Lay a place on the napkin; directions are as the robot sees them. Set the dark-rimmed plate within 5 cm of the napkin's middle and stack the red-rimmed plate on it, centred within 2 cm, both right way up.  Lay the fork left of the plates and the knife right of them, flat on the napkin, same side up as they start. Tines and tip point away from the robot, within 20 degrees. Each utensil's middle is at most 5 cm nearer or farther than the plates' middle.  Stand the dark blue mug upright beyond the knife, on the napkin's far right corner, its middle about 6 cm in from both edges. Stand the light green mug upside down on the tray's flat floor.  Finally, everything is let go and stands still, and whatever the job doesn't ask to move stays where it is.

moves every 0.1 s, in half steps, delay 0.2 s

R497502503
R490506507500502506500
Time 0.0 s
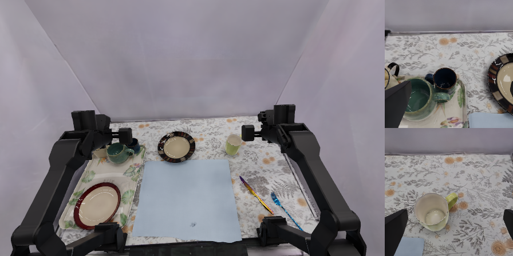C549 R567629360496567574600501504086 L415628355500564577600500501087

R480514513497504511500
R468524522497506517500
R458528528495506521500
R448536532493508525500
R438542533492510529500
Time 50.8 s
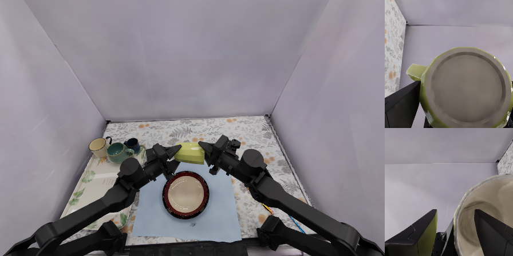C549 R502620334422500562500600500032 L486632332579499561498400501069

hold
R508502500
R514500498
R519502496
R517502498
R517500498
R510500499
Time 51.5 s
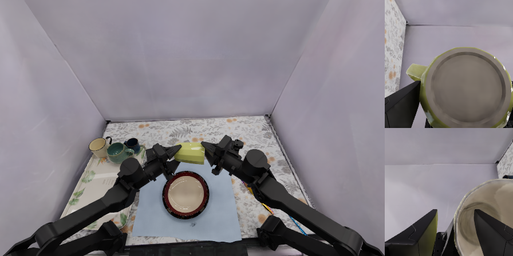C549 R505620334422500562500600500032 L486632332579499561498400501069

R510498499
R509500497
R511500498
R511502498
R509500497
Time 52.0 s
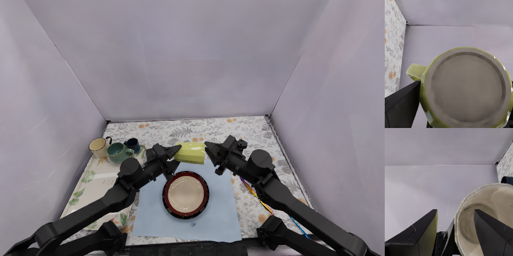C549 R508620333422500562500600500032 L486632332579499561498400501069

R511496498
R516490496
R514486498
R513488499
R507492499
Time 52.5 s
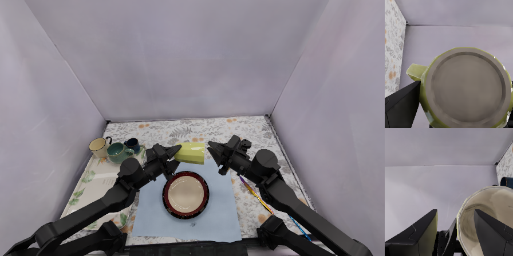C549 R511619333422500562500600500032 L486632332579499561498400501069

R503496500
hold
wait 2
L494502505501498501490
L478512520503488509490
L451522538504476519490
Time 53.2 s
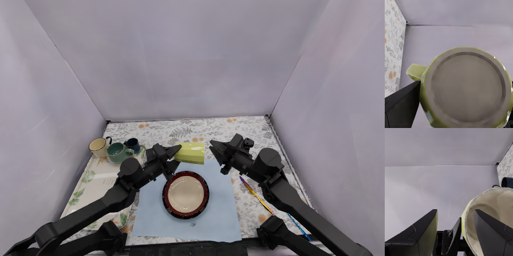C549 R513617333422500562500600500032 L486632332579499561498400501069

L422532554503466530490
L394544563503458541490
L370550560502452550490
L347554550498448557490
L329560534491446563490
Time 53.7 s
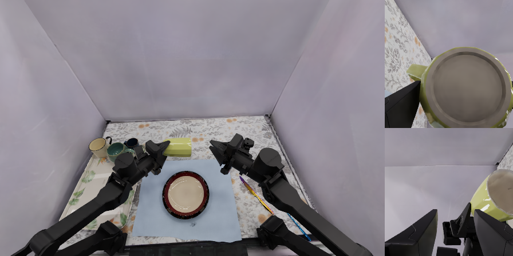C549 R513617333422500562500600500032 L471638342564512576517401501069

L318564510483448567490
L314562485476450568490
L317560460468454565490
L331558436460460562490
L347552415456464555490
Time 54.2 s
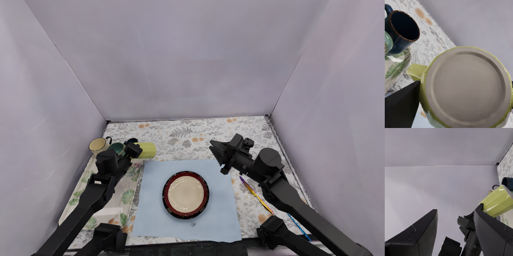C549 R513617333422500562500600500032 L424654346505544590565430531069

L372544403452470548490
L392538398452474539490
L419530404455482531490
L441524416462486521490
L461518435470490514490
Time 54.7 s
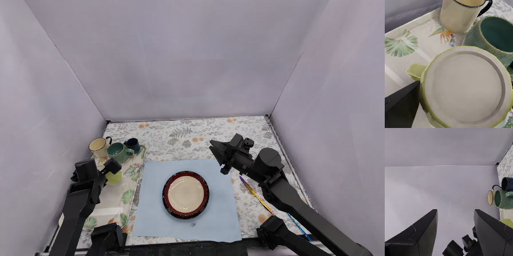C549 R513617333422500562500600500032 L393664327462565566572476565069

L479508462483494508490
L492502486493498504490
hold
hold
hold
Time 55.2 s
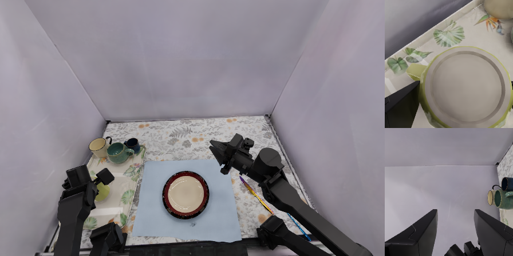C549 R513617333422500562500600500032 L384668314450572548569499573069

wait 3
L500508500
L500516500
L500524500
L500526500
L500522500
L501518501
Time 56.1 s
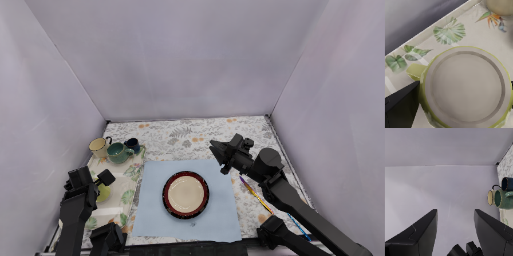C549 R513617333422500562500600500032 L384671314450572548569500573069

L500514500
L500512500
L500506500500500500518
L501504499500500500518
L501500499500500500517
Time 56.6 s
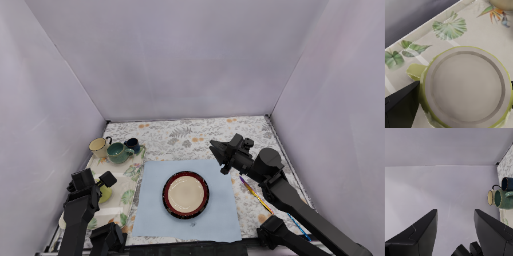C549 R513617333422500562500600500032 L384675314450572548568500573069

L500502500
hold
L501504499
L503494497
L503486497
L504478496
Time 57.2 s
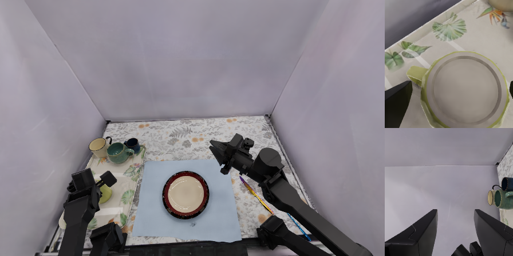C549 R513617333422500562500600500032 L384674314449572548568499573086

L504474496
L504472496
L504474496
L504474493
L506474495
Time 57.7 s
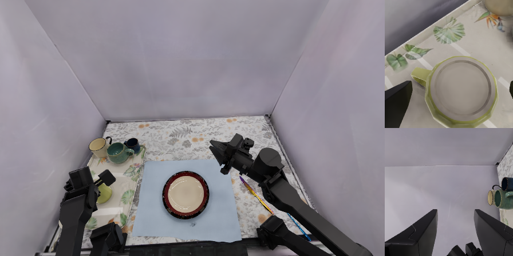C549 R513617333422500562500600500032 L385669313450572548569499573086

L504476496
L504480496
L503488497
L500496500
hold
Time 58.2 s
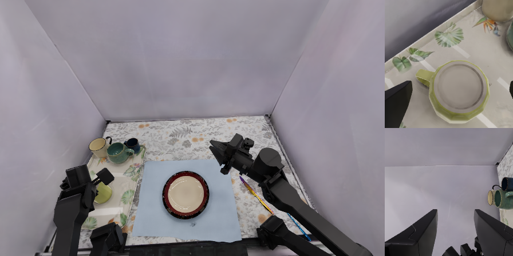C549 R513617333422500562500600500032 L386663312450572548569499573086

hold
hold
hold
L501498504499502499500
L504494513497506497500
L507486529494512497500
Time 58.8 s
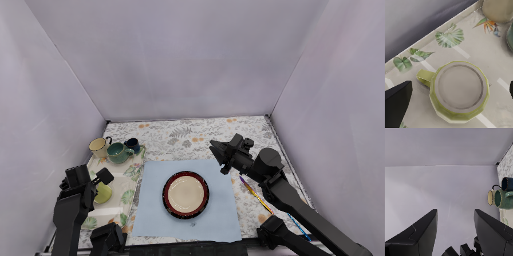C549 R513617333422500562500600500032 L386663312450572548568499573086

L514482544492518497500
L516480559489522497500
L521480573487528495500
L527482584486532494500
L533488595485534492500
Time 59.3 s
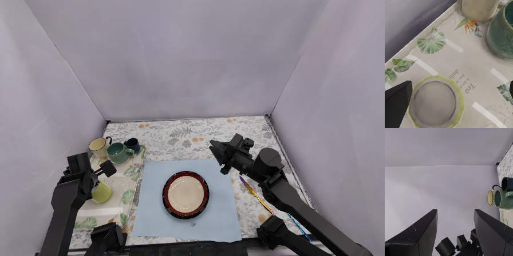C549 R513617333422500562500600500032 L389659322458577549578502563086

L539498603483534494500
L543506608483536494500
L550516609483536494500
L554524608486536494500
L557534603486534494500
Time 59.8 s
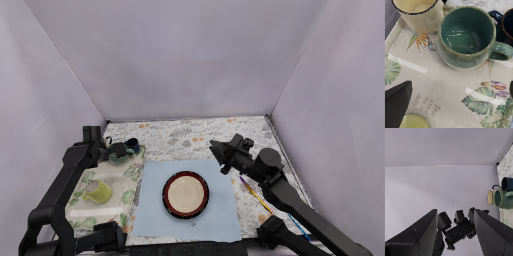C549 R513617333422500562500600500032 L398658347478585547593504537086

L558542591486532494500
L557544581489528494500
L551544567490526495500
L545540554493522496500
L531530539494514497500
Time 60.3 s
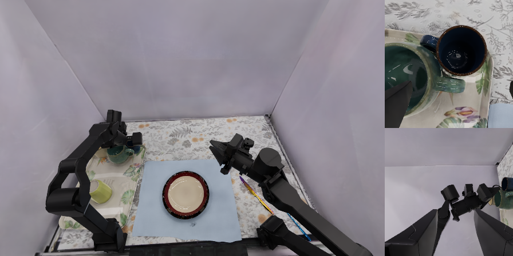C549 R513617333422500562500600500032 L412668370495591541599501510086

L519520523496508498500
L508506509
hold
hold
hold
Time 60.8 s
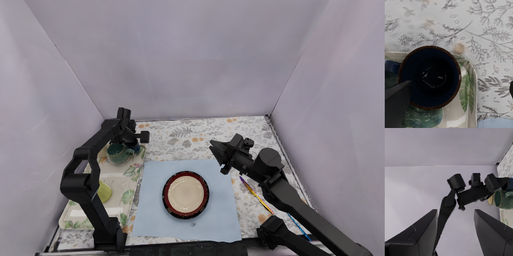C549 R513617333422500562500600500032 L418674377500593538600499501086

hold
R500500500
R504506504502502496500
R510510510503506492500
R514518517502508487500
R518520522503510483500
R526526528506512480500
R531528531506514478500
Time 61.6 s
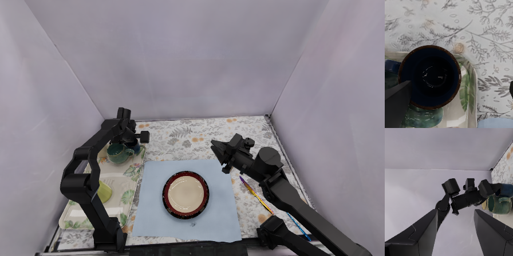C549 R514620335424504565506600501032 L418674377500593537600499501086

R534534534505516473500
R540538537507516469500
R547542536506516465500
R552546536504516463500
R558548533504516461500
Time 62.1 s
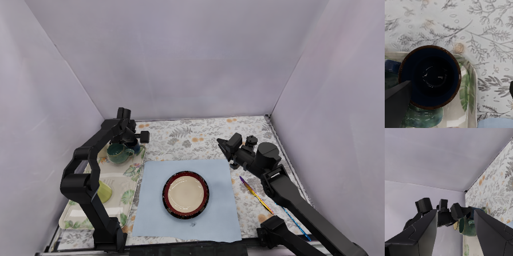C549 R524628343435516574529596505032 L418674377500593537600500501086

R565552532502516458500
R570556528499516455500
R576558525497514453500
R579556520496512452500
R583558513492510450500
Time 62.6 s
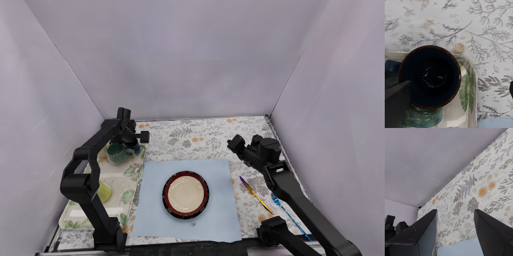C549 R537639350451534581558582501032 L418674377500593537600500501086

R583558504488506451500
R586560499485504451500
R588558492483502453500
R587560482480500453500
R586558475476498457500
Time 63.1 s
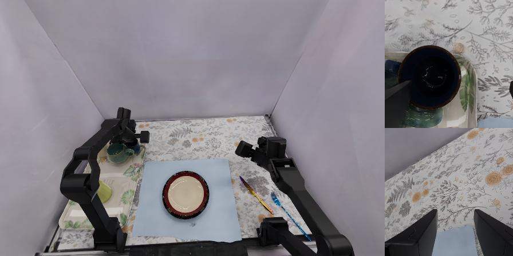C549 R560655352478558579588547490032 L418674377500593537600500501086

R582556468473496459500
R581554460472492461500
R575550455470490465500
R571546447469488469500
R563542441467486473500
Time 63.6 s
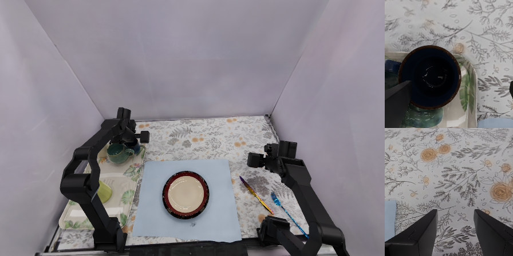C549 R581669344499577563599511489032 L418674377500593537600500501086

R557540438467484476500
R550536437465482480500
R543534435465482486500
R536530433468480489500
R532526435470480495500
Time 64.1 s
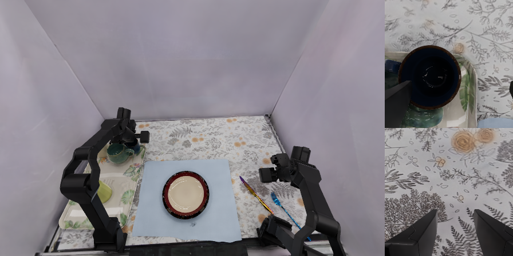C549 R594679330508590542600491501032 L418674377500593537600500501086

R525524433470480498500
R519520436473480500500
R515516440474478502500
R509514442477480505500
R505512446479482506500
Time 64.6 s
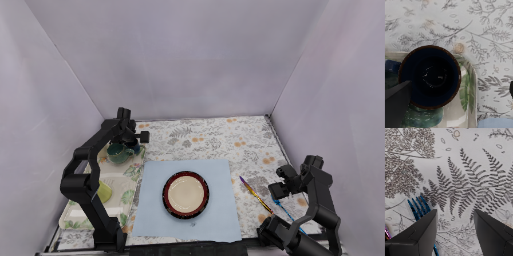C549 R601686312506598517597490523032 L418674377500593537600500501086

R503510451483482508500
R502506455484484509500
R500504459487486509500
R497504465488486508500
R497502470490488507500
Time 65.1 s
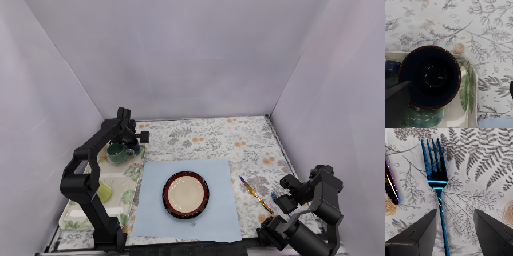C549 R602688301498600503592500538032 L418674377500593537600500501086

R497502476493490507500
R496500481494492505500
R498500486496496504500
R499500493
hold
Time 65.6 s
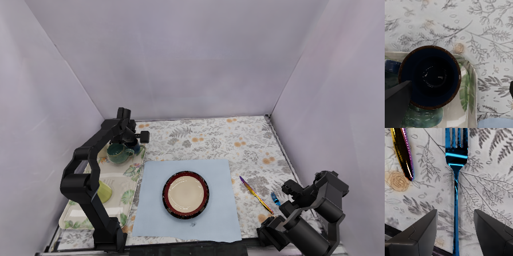C549 R601689293492600495588509546032 L418674377500593537600500501086

hold
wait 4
R503508497500498500494
R503516497500498500494
R502522496
R503526494
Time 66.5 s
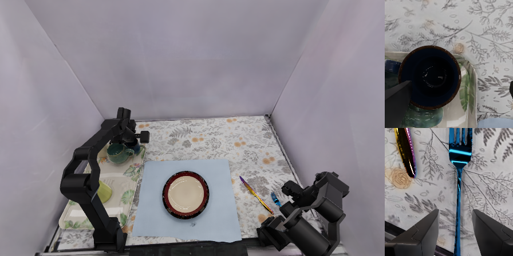C549 R601690292491599495587510547026 L418674377500593537600500501086

R503528494
R504526493
R503524494
R503524494
R502518496
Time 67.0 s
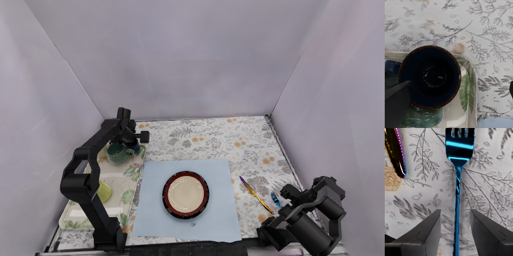C549 R602696291491599495587510547025 L418674377500593537600500501086

R502512496
R501504499500500500474
R500502500500500500474
R501500501500500500488
hold
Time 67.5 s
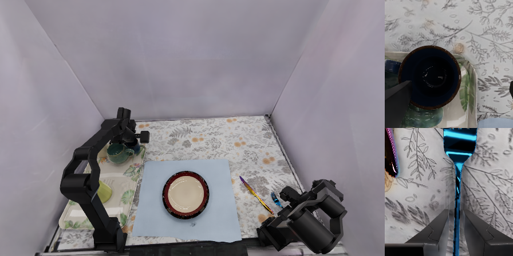C549 R602699290491599495587510548008 L418674377500593537600500501086

hold
hold
R500492500
R500482500
R503474500
R500472500
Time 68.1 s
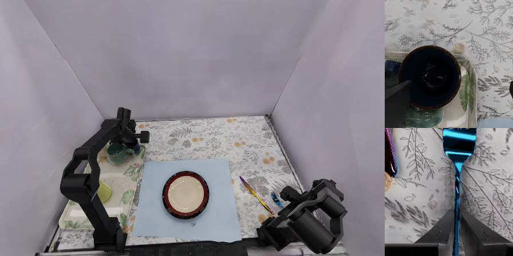C549 R602698291492600495587510548003 L418674377500593537600500501086

R500470500
R500470500
R497474500
R499478499
R500488500
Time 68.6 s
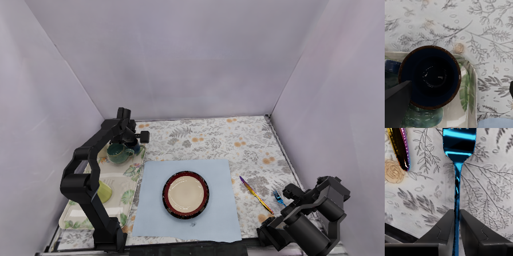C549 R602692290491599495587510548003 L418674377500593537600500501086

R500494500
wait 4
R500500503
R501498507
R505496514
R505492523499502499497
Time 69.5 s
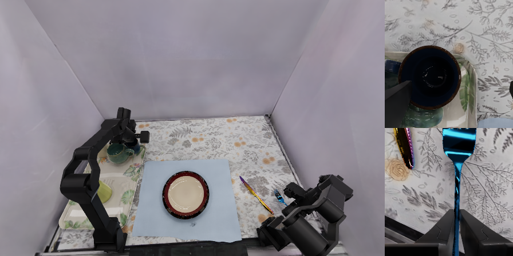C549 R602689291491599495587510548003 L418674377500593537600500501086

R505490531500504497497
R504488537500506497497
R501488545501506499497
R501486554500506497497
R498484562502506496497
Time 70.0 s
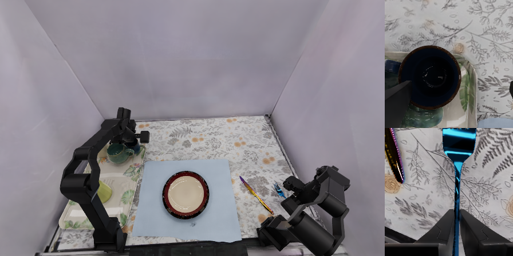C549 R604687298493600495589508546003 L418674377500593537600500501086

R492484570503506497497
R486482576503508497497
R476482583503508497497
R466484587501508499497
R456486590501508499497
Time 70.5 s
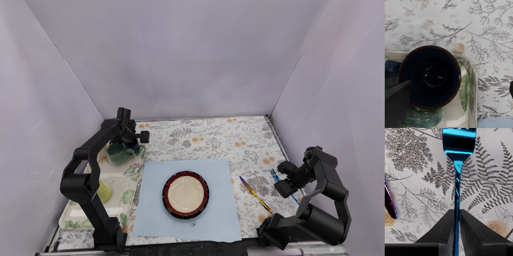C549 R602683313496600496591506542003 L418674377500593537600500501086

R444486593504510499497
R430486592504510499497
R418486590506510500497
R403488587504510502497
R390490581503510503497
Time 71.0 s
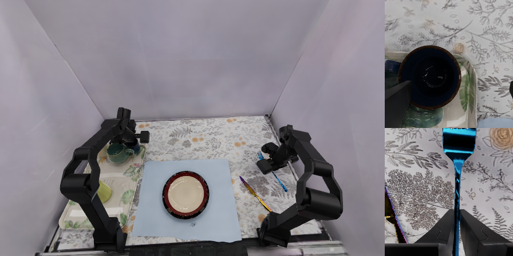C549 R591680335498600498594503535003 L418674377500593537600500501086

R377492573504510504497
R366494562504510504497
R355498550504510504497
R347498538503510506497
R341500523503510506497
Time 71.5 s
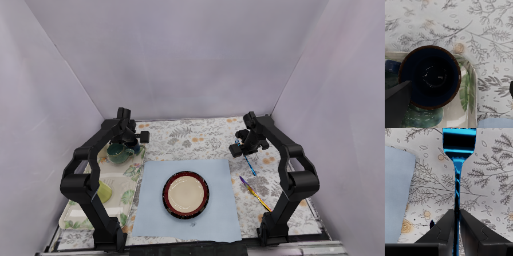C549 R559678356496600502597503526003 L418674377500593537600500501086

R337502507501510507497
R338504493500510506497
R337506480500510506497
R339508465498510507497
R346510449497510508497
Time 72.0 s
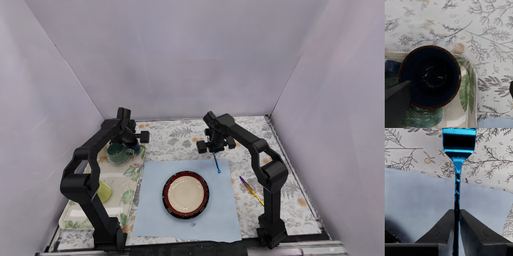C549 R523678360493600504598506519003 L418674377500593537600500501086

R354508440497510508497
R362510429497508508497
R373510422497506506497
R383512415496506504497
R396510414497506506497
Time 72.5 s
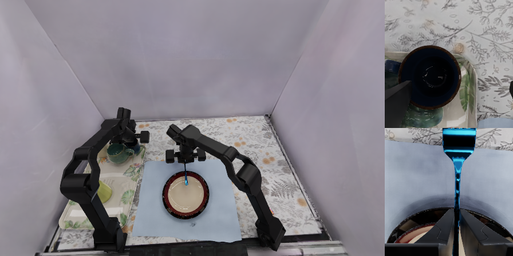C549 R482681345488599503599512510003 L418674377500593537600500501086

R408512416496508507497
R419512416494506505497
R432510424494506503497
R445508429496504501497
R456508438497504503497
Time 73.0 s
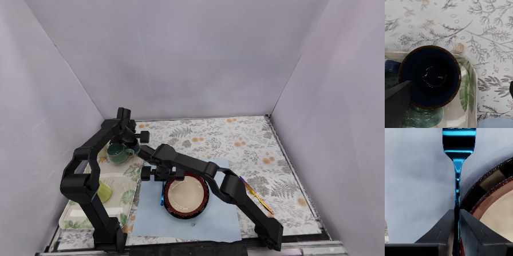C549 R459684324484599501599516504003 L418674377500593537600500501086

R466506452
R477506467497502503497
R487504480
R496502493
hold
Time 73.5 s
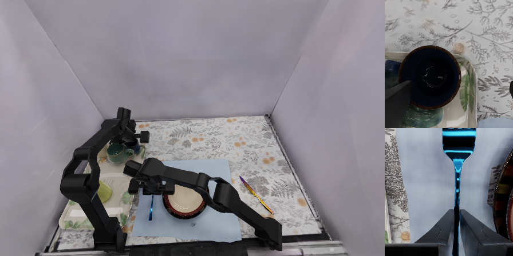C549 R449685312482598500598518502003 L418674377500593537600500501086

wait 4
R499510499500500497497
R500520500
R500526500500500494497
R500530500500500494497
R500520500
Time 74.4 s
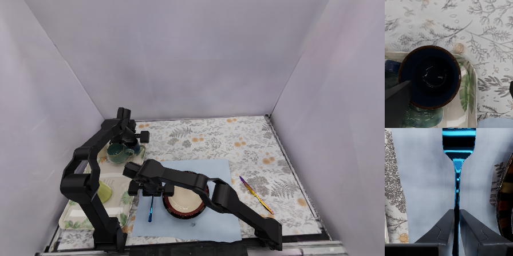C549 R449688311484599499599516502003 L418674377500593537600500501086

R500520500499500496497
R499524501500500494497
R499518501
R500516500
R500520500500500497497
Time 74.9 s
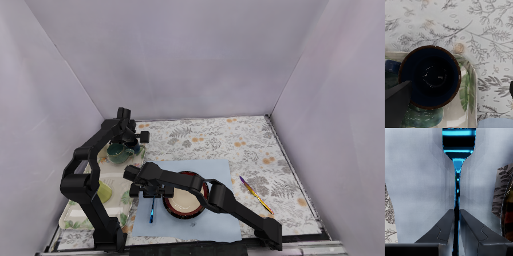C549 R449694311488599499599512502003 L418674377500593537600500501086

R500520500
R497514500
R499506501500500500515
R500502500500500500515
R500500500500500500513
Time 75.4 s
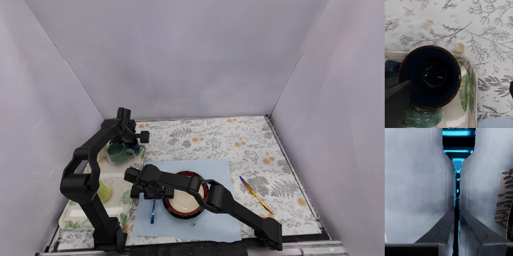C549 R449698311490599499599511502003 L418674377500593537600500501086

hold
hold
hold
hold
hold
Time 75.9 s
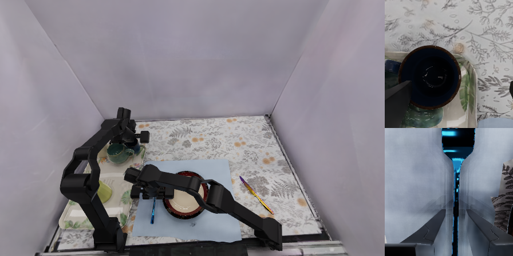C549 R449698311490599499599510502017 L418674377500593537600500501086

R499490501
R500484500500500503500
R503476500
R501474499501500504500
R501470499500500506500
R501470499
R501472499498500504500
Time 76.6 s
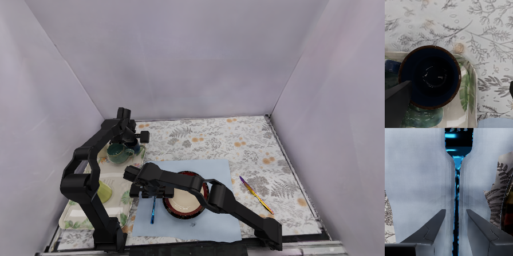C549 R449693311487599499599513502017 L418674377500593537600500501086

R501472499500500506500
R501474499
R500476500501500504500
R501486501
R501496499
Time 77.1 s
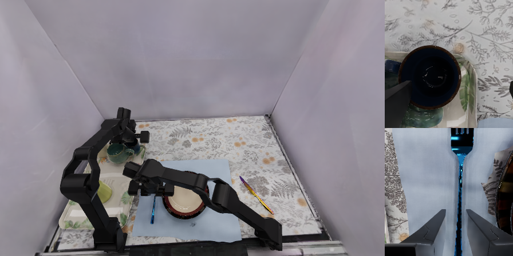C549 R449687311484599499599516501017 L418674377500593537600500501086

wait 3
R503500503
R514498515501498499500
R529494534503496497500
R545488548503494497500
R562484560503492497500
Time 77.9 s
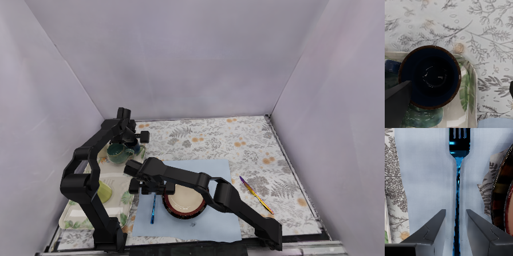C549 R450685312483598500598517502017 L418674377500593537600500501086

R578482569504492496500
R594482574506490495500
R611482575507488493500
R625482572507486493500
R636484564507486493500
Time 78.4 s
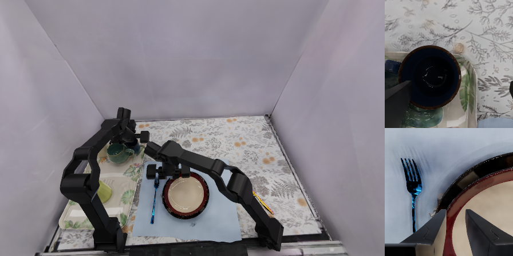C549 R470680329486599501599514510017 L418674377500593537600500501086

R645488553506486492500
R654492539505484490500
R660496526503484492500
R662502510503484492500
R657506493502484490500
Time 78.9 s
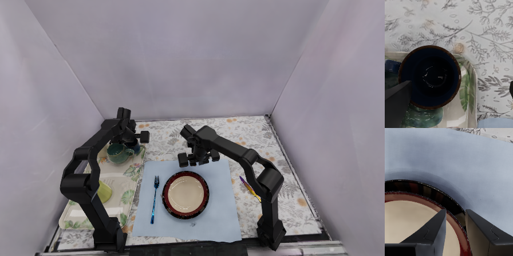C549 R505676343491600504597508523017 L418674377500593537600500501086

R651510477500482492500
R641514464499482493500
R630520452499484493500
R618524442497484491500
R604526436497484494500
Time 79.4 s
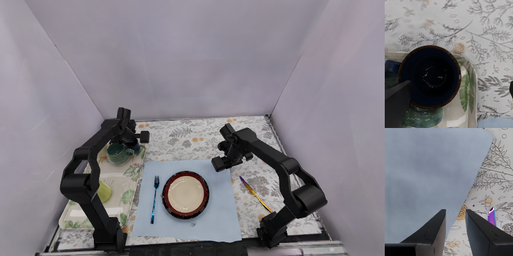C549 R543678338496600504593502537017 L418674377500593537600500501086

R589528434497486494500
R575530433496488496500
R559528437497488497500
R547526442497490497500
R537524449497490497500
